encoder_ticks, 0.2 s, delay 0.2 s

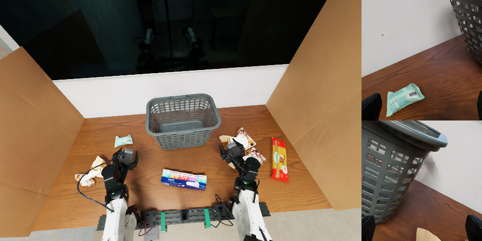R joints -20 41 10 26 -32 -27, 291 -264 225, 98 20 -7, 21 -89 41, 78. L joints 15 45 14 20 21 26, 305 278 216, 98 -7 -17, -13 -91 -39, 79. Camera -63 2 894, 63 -3 -77, -9 -100 -3
1821,2517,2163,2347,1686,1741,78,2222,2563,2210,2272,2287,2346,79

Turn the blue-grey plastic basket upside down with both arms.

1766,2745,2312,2438,1498,1542,66,2252,2818,2364,2407,2498,2550,66
